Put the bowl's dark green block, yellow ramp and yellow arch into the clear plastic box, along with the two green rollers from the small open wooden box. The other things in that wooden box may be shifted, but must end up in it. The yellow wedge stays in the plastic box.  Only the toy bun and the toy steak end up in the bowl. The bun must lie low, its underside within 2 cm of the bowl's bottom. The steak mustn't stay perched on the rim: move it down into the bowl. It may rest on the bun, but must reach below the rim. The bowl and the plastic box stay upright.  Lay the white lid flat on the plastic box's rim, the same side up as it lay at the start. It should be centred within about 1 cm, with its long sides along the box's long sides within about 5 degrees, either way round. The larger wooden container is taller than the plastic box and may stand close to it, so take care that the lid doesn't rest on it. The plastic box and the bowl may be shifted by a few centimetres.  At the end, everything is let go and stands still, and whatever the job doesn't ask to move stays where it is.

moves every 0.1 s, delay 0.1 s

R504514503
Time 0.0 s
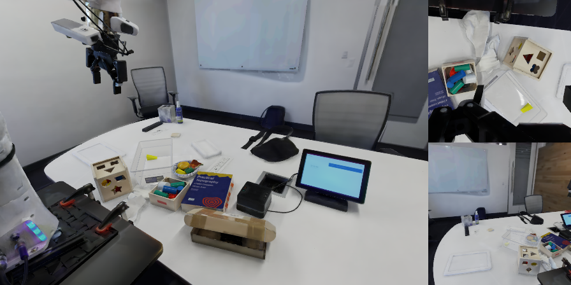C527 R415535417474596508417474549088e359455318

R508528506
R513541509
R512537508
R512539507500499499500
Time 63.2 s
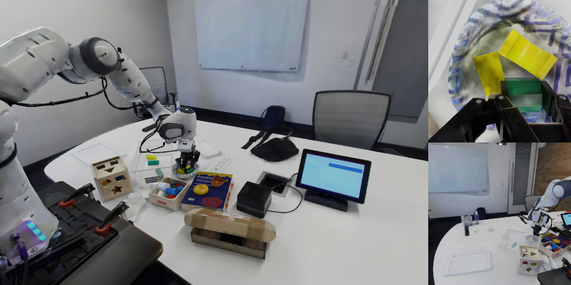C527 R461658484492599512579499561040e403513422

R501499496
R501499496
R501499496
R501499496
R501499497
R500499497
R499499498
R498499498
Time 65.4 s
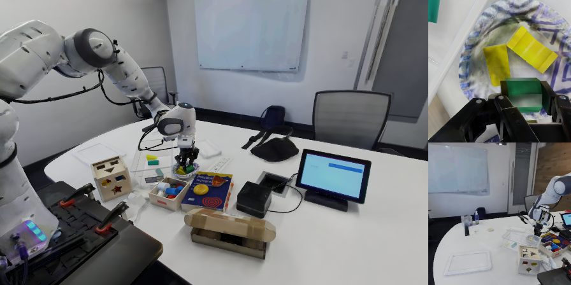C527 R461651481492599509573499568040e401506421

R464415491499476499490
R468437491500483500490
R458449494500482500490
R450459495500479499490
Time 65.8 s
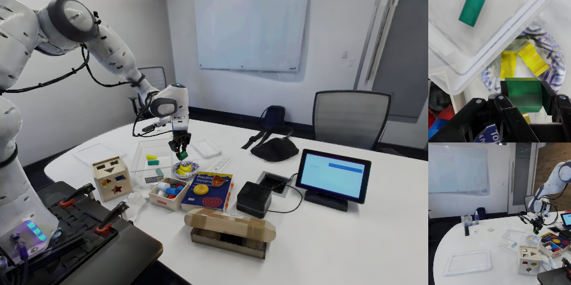C527 R455632482492599506558499581040e395491416

R445476496499479498490
R443488497500480498490
R446498497500481498490
R464501497501487498490
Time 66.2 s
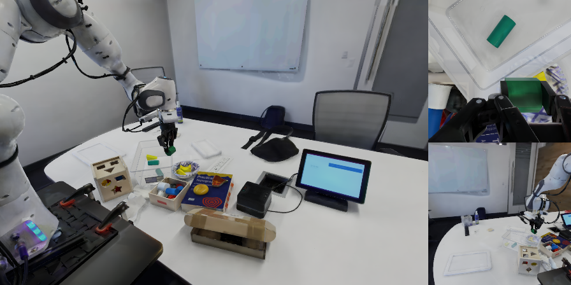C527 R438625481491600502538502592040e387482413

R469509498502488498490
R471514499503487498490
R467520500503485498490
R474516502503488498490
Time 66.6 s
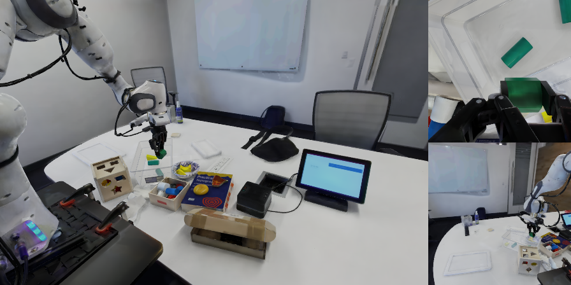C527 R427628479490600499525503597040e383481413

R476523503503487498490
R478529504503486498490
R477536503503485497490
R483531504502488497490
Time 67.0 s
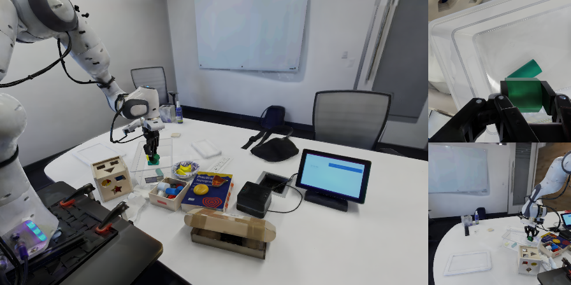C527 R419634478490599498513503599040e382483414

R485532504502489498490
R488530505503489498490
R490529507503489498490
R491527509503490499490
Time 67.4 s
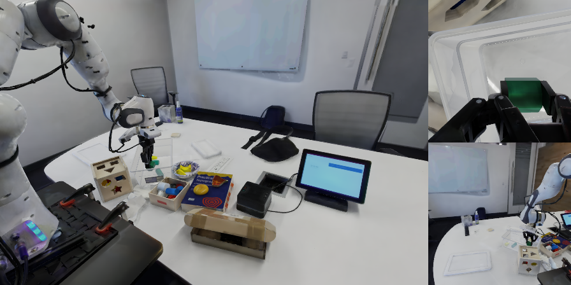C527 R412644476491599495499505600040e381488418

R495521511504493499490
R497517511504495499490
R499515511504496499490
R499513510504497499490
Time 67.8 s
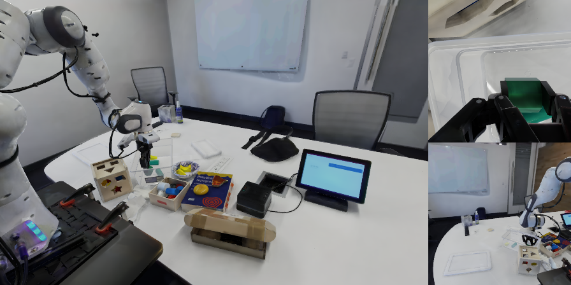C527 R409650475491599494492505600040e381492420

R499512511504497499490
R499512510504497499490
R498511510504497499490
R498512510504497500490
